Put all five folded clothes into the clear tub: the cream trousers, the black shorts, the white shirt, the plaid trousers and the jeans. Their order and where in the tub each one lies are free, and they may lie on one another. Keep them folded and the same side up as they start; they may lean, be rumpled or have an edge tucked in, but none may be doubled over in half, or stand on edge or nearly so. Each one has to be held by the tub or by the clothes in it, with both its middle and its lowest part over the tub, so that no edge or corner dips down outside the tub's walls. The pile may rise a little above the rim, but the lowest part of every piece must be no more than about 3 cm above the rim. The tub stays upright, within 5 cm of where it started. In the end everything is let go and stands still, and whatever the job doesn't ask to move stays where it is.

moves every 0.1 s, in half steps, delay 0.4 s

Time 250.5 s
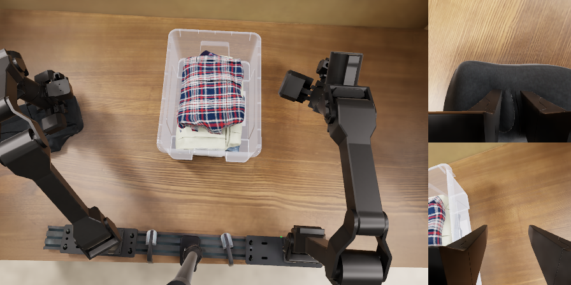C571 R563672344504579561594517471043 L391722352524597506533498406011

L500506500
L500506500
L498506498
L498506498
L498506500
L498506498
L498506500
L500506498
L498506498
L500506498
L500500498498500500526
L500494500498500500526
L498484502498500502529
L496478504500500502509
L496470506500500502505
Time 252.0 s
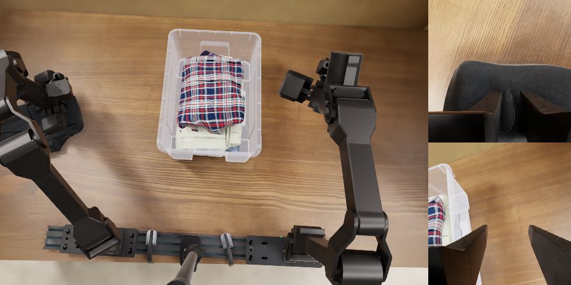C571 R563672344504579561594517471043 L391722352524597506533498406015

L496470504
L498480504
L500492504
L498494504
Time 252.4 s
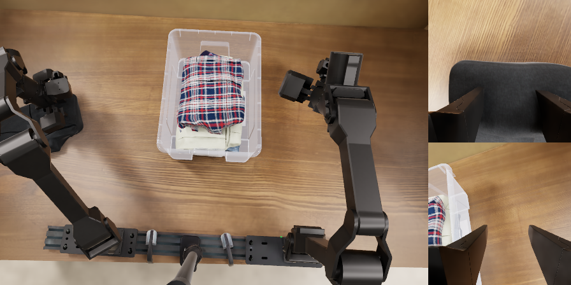C571 R563672344504579561594517471043 L390720352523597505533497406044

L498494502
L500496502
L500496502
L498496502
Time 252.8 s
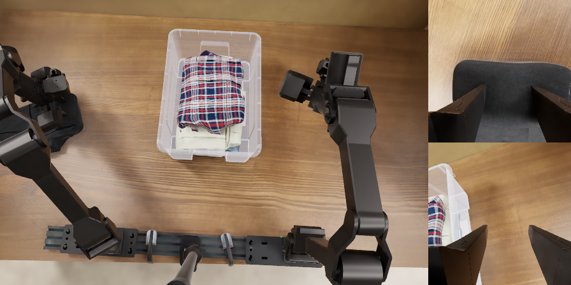C571 R563672344504579561594517471043 L390718352523597504533496406044

L498496502
hold
hold
hold
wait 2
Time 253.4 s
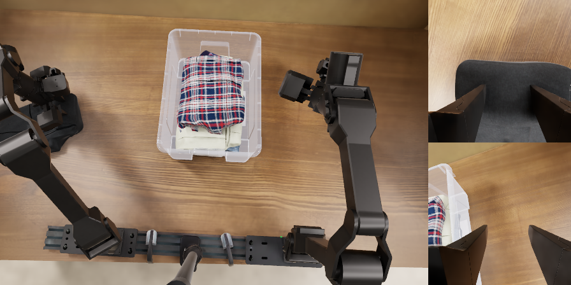C571 R563672344504579561594517471043 L390717352522597505533497406044

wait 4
L498508500500494498500
L496514502500490498500
L496518502500490498500
L498516500500490498500
L498510500500494500500
L500510500
L500510500
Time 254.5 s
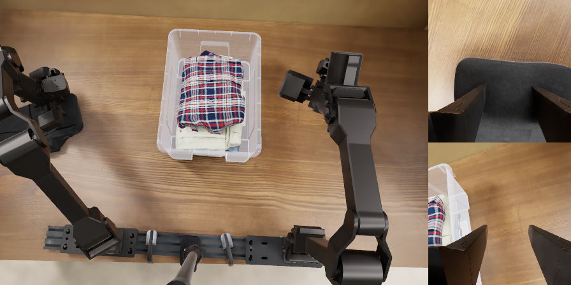C571 R563672344504579561594517471043 L389719352523597506537497407044

L500512498
L500512500
L500508500
L502510496
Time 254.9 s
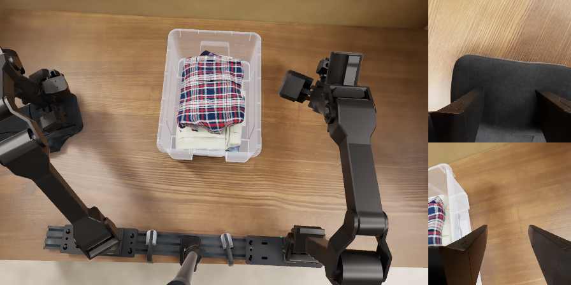C571 R563672344504579561594517471043 L389721353523597507541497409044

L502512498
L502514498
L502512498
L500512498
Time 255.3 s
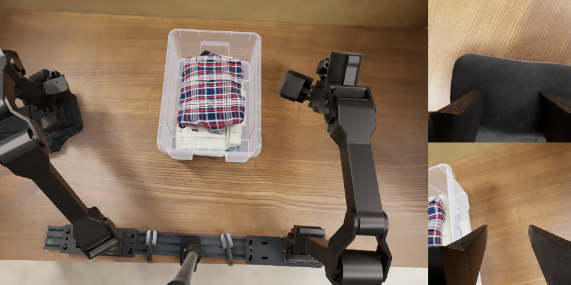C571 R563672344504579561594517471043 L389722353523597507541497409044

L502512498498500498495
L502512496498500498495
L502512498
L502512496
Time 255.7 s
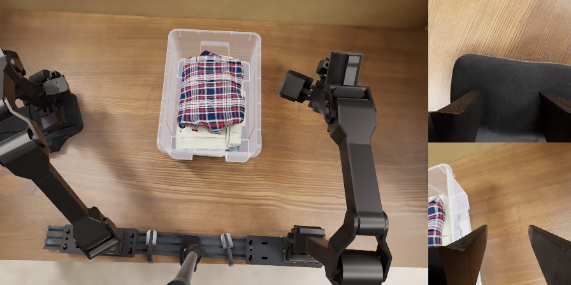C571 R563672344504579561594517471043 L389722353522597508541498409044

L504510496
L502510498
L502514498
L502518498
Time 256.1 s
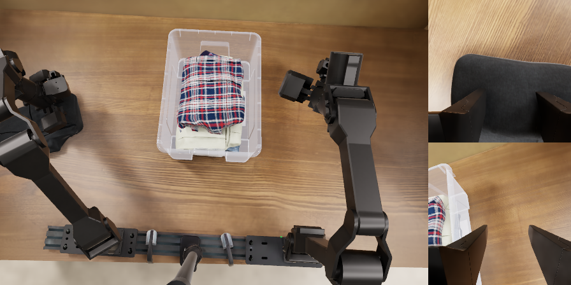C571 R563672344504579561594517471043 L388722353523597509541499409039

L502520496
L504522496
L502524496
L504524496
L506522494
L504520494
L504520496
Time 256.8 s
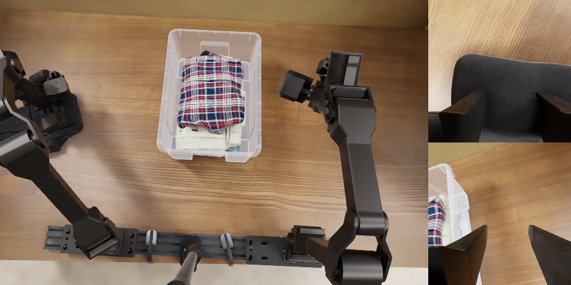C571 R563672344504579561594517471043 L388722353523597509541499409039

L502518496
L502518496
L502518496
L504518496
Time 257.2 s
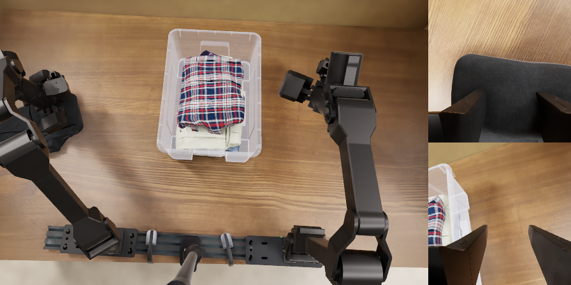C571 R563672344504579561594517471043 L388722353522597510541500409039

L504518496
L504518496
L504518496
L504518496
L504518496
L504518496
L504522496
L504526496
L504526496
L504526494
L504526496496500498495
L502524496496500498495
L502522496496502498494
L500536494494502498500
L501524492
L502518496
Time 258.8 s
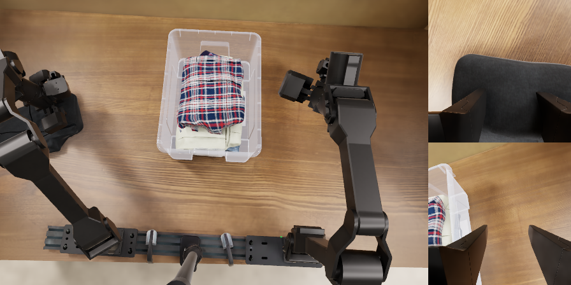C571 R563672344504579561594517471043 L389722353522597510541500409035

L502518496
L500518496
L502518496
L502518496
L502518494
L502518494
L504520494
L502520496
L502518496
L500518496
L502518496
L502518496
L500518496
L502518494
L502520496
L504520496
L502518494
L502518494496500500494
L502518496496500500494
L502520494496500498487
L497530492494502500487
L499520492496502500494
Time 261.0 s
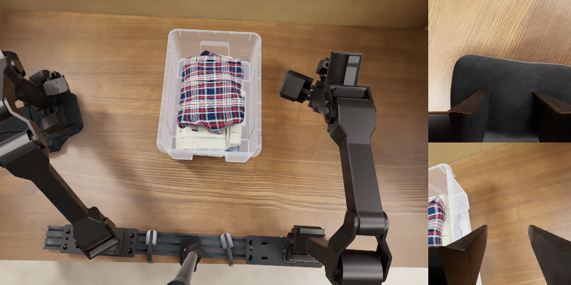C571 R563672344504579561594517471043 L389722353523597510541500409032

L496524494496502502488
L499518492494502500494
L501516492496500498494
L497518490494502500494
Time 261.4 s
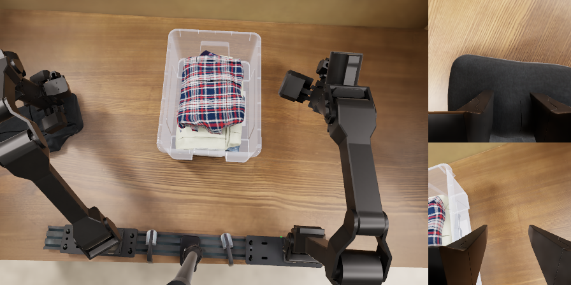C571 R563672344504580560594517471043 L389722353523597509541499409022

L499516492
L502514494
L502516494
L500516494
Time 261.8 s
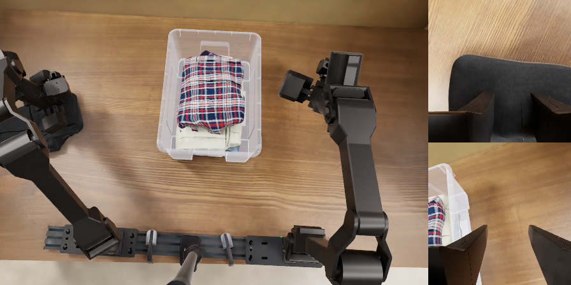C571 R563672344504580560594517471043 L389722353523597510541500409022

L502516494
L502516494
L502514494
L501516492
L502516494
L501512492496500498490
L500514494496502500490
L502514494496500500494
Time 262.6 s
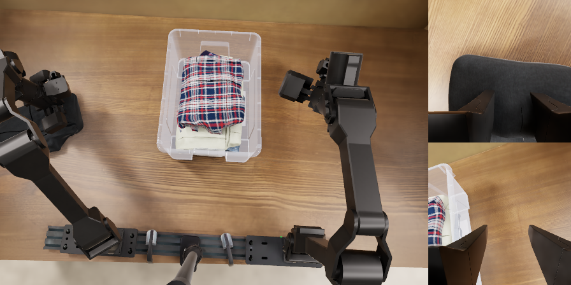C571 R563672344504580560594517471043 L389722353523597509541499409020

L500514496496500500491
L502516494496500498494
L502514496498500498495
L500514494
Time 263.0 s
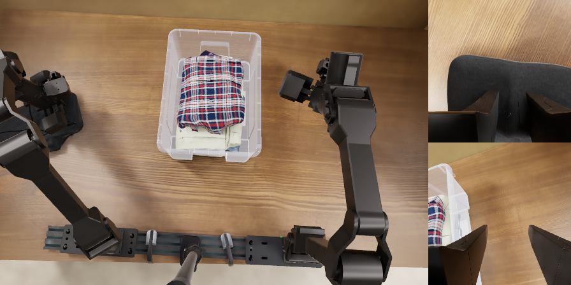C571 R563672344504579561594517471043 L389722353523597509541499409016

L502504494
L502494494
L498486496
L496480494
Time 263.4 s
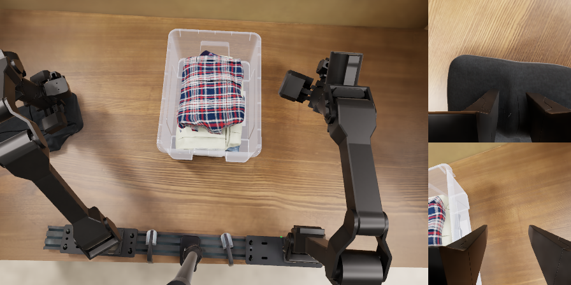C571 R563672344504579561594517471043 L389722353523597509541499409015

L498482494498502500492
L492476497498500500495
L492472499500500500493
L492470499500500500495
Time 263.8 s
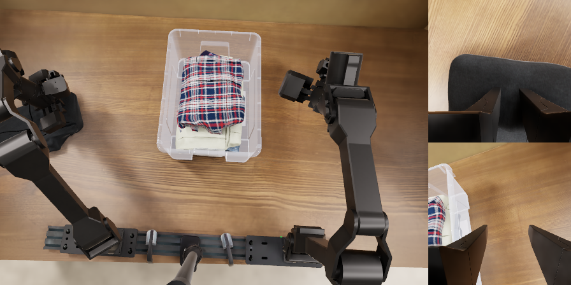C571 R563672344504579561594517471043 L389720352523597508541497409013

L492472497500500500495
L494480498
L498492498
L500498500
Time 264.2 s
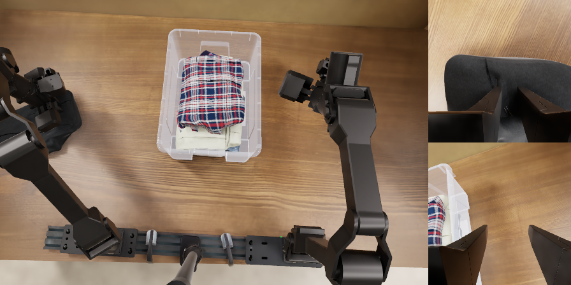C571 R563672344504579561594517471043 L387716351523597506540496409012

hold
hold
hold
hold
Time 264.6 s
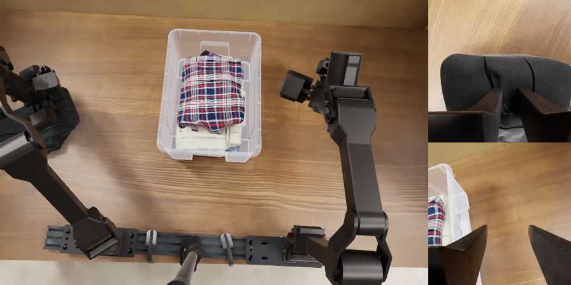C571 R563672344504579561594517471043 L387713351523597506541496409011

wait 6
L498488496500498500490
L494476494502494498490
L492470495502492498490
L494470494502492498490
L494472494502492498490
L494470494502494498490
L496478498502496498490
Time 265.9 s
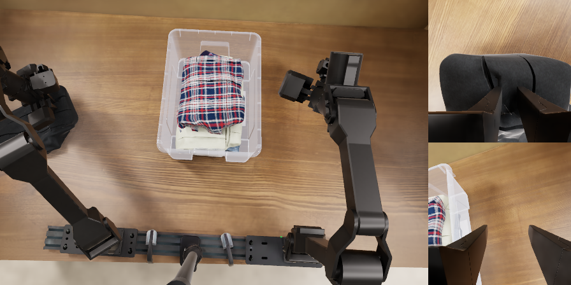C571 R563672344504579561594517471043 L386710350523597507542497409011

L496480496502494498490
L496474494502494496490
L494470494502492496490
L494468494502492498490
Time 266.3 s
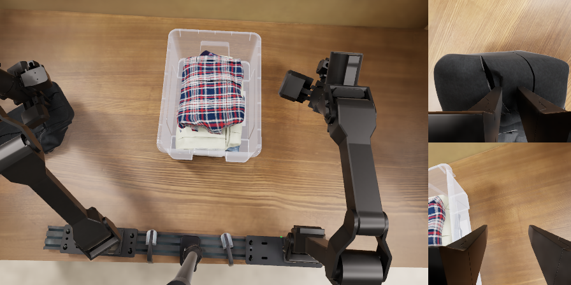C571 R563672344504579561594517471043 L384705349524597509546497411011

L494470494502492498490
L494470496504492498490
L496478496
L496478496502496498490
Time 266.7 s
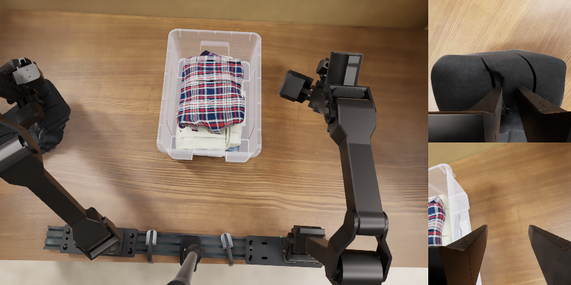C571 R563672344504579561594517471043 L383699348526596511551496414011

L494474496502494498490
L494470496504492498490
L494472494502492498490
L494472494502492498490
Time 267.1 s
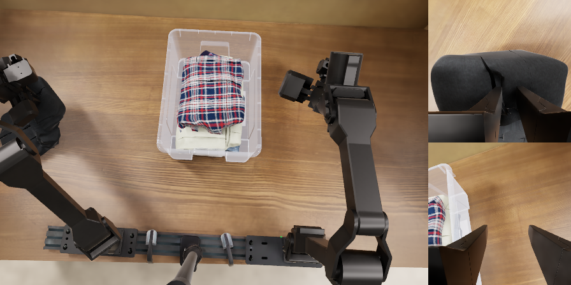C571 R563672344504579561594517471043 L382695348526596514554498416011

L494470494504492498490
L494480496502494498490
L498488498
L500496500
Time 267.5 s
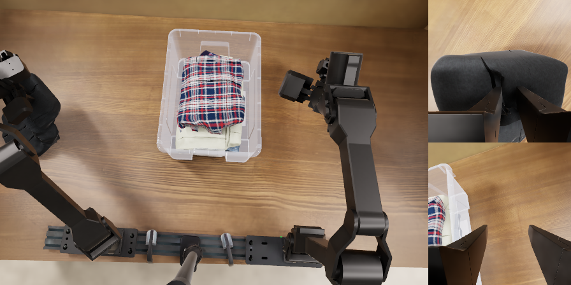C571 R563672344504579561594517471043 L380689347526595517558498419011

hold
hold
L502494502500498500490
L511484507502496502490
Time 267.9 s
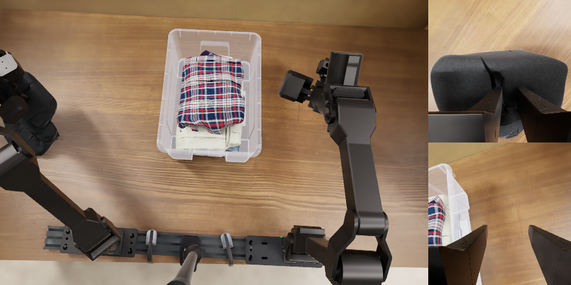C571 R563672344504579561594517471043 L380686346526595519561499420011

L521466513502490506490
L531450518507486508490
L542434521509480507490
L550422521511476507490
L559412518515474507490
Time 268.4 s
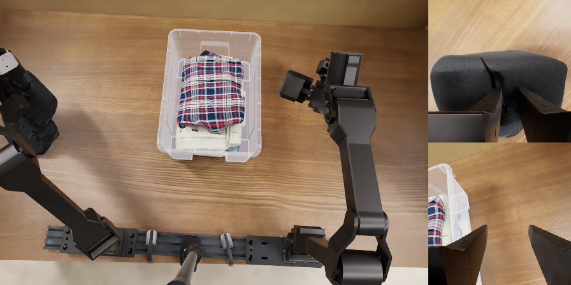C571 R563672344504579561594517471043 L382683347524595520563500422011

L567404512518472505490
L573398505520470501490
L576394499524470498490
L578396491526470494490
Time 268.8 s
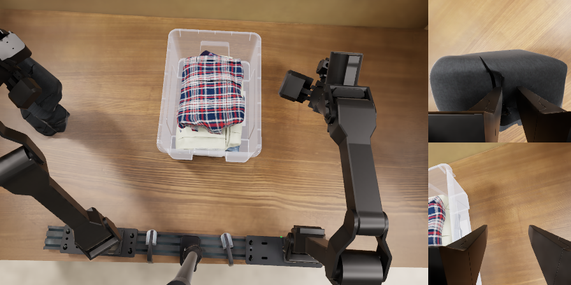C571 R563672344504579561594517471043 L390671351516595528573508432011

L577398481527470490490
L572402475527472488490
L568410469527476484490
L560418466525480484490
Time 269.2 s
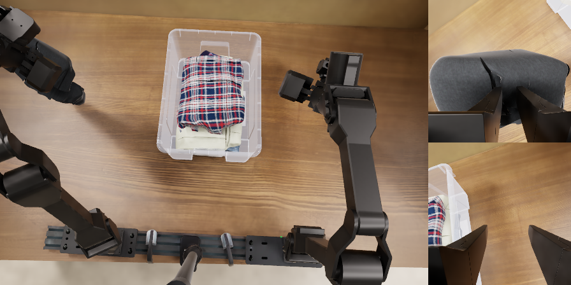C571 R563672344504579561594517471043 L405650352508589544585517449011

L550430467521482485490
L540444469519486485490
L526460476513490487490
L515476485508494493490
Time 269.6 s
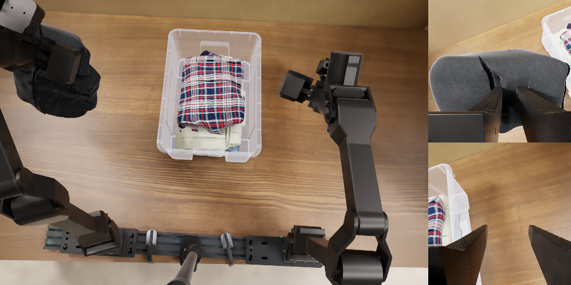C571 R563672344504579561594517471043 L419631346506579561594517469011

L506490496
hold
hold
hold
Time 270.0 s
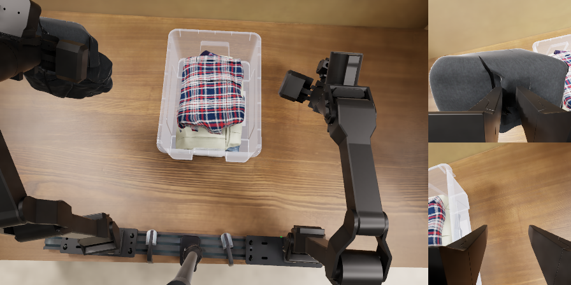C571 R563672344504579561594517471043 L426621341507571570597511480011

hold
hold
hold
hold
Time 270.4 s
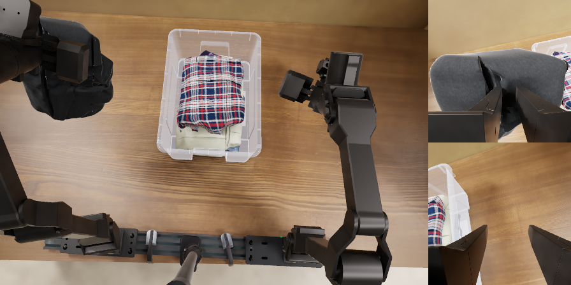C571 R563672344504579561594517471043 L427620340506571570597511480011

hold
hold
hold
hold
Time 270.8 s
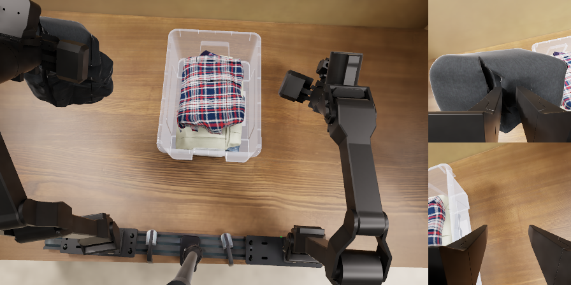C571 R563672344504579561594517471043 L427620341506571571597511480011

hold
hold
hold
hold
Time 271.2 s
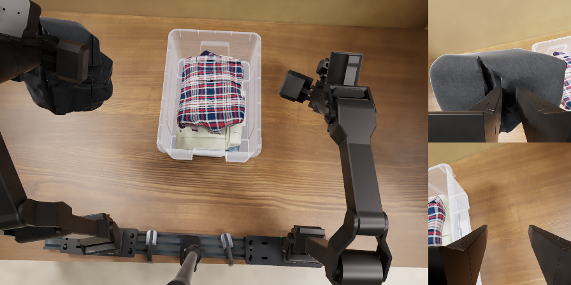C571 R563672344504579561594517471043 L427620341506571571597511480011

hold
hold
hold
hold
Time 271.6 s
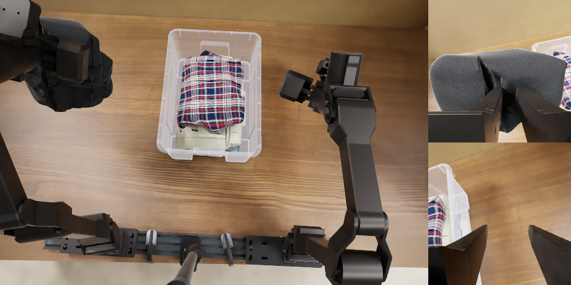C571 R563672344504579561594517471043 L427620341506571571597511480011

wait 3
L506502500
L522502507500502498490
L547504513500504496490
L569506517500504494490
L589510518497504492490
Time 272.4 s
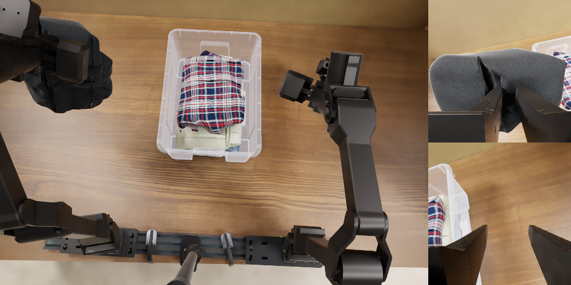C571 R563672344504579561594517471043 L427620341506571570597511480011

L605512515499504492490
L619510508501506490490
L628510499501506490490
L631508487501506490490
